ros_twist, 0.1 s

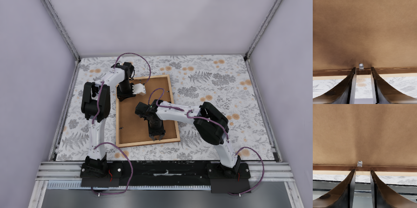R 161 38 32, -2 0 -100, 12 -99 -1, 24. L 405 244 25, -2 1 -100, -99 -12 2, 22. Camera -158 19 959, 49 2 -87, 1 -100 -2

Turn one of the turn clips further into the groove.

right_twist: {linear: {x: 0.000, y: 0.000, z: 0.000}, angular: {x: 0.00, y: 0.00, z: 0.00}}
right_gripper: {position: 0.023}
left_twist: {linear: {x: 0.001, y: -0.003, z: -0.004}, angular: {x: 0.00, y: 0.00, z: 0.00}}
left_gripper: {position: 0.022}
